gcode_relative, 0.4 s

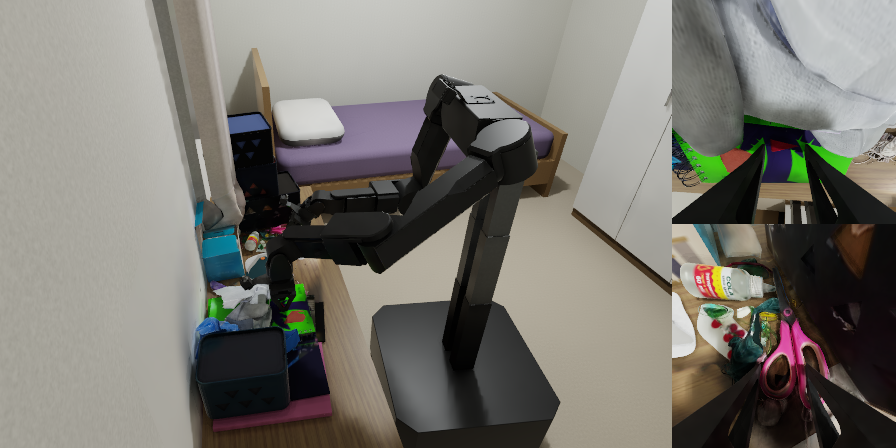R 529 -192 16, 66 -12 -74, -18 -98 0, 48. L 548 194 45, -1 5 -100, 13 -99 -5, 44. Camera 496 1074 904, -9 -82 -56, -99 11 0

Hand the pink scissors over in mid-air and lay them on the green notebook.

T1 G91 G1 X-16.0 Y7.5 Z53.6 A-1.4 B-7.6 C2.3 S33.9
T2 G91 G1 X-8.6 Y-12.5 Z47.1 A-4.9 B-4.5 C-13.5 S45.9
